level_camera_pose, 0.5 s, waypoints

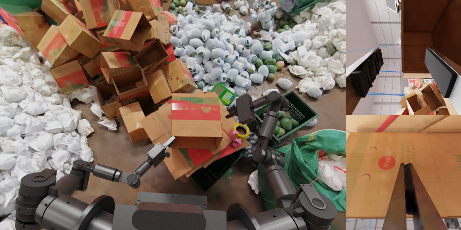R 354 1120 620, -62 78 1, -3 0 -100, 0. L 5 1080 441, 69 0 72, 0 100 -1, 50. Camera 2031, 1 87 49, 100 -1 0
R589780405438578501497500400000 L501770360569500572500600499050

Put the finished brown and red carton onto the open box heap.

R588780405438578503498501400000 L507770363569500572500600500050
